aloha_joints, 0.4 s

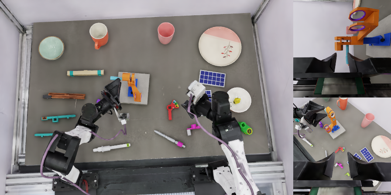R joints 11 59 59 -34 -28 -20, 285 -182 248, 62 61 -50, 70 -71 0, 43. L joints -22 100 30 69 30 89, 395 90 165, 62 -79 -2, -4 0 -100, 39. Camera -14 -11 1441, 26 -1 -97, -5 -100 0
[-0.381, 1.737, 0.520, 1.206, 0.523, 1.554, 0.45, 0.185, 1.029, 1.029, -0.599, -0.493, -0.342, 0.50]

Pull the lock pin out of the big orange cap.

[-0.382, 1.731, 0.519, 1.235, 0.522, 1.558, 0.44, 0.185, 1.029, 1.029, -0.599, -0.493, -0.342, 0.51]
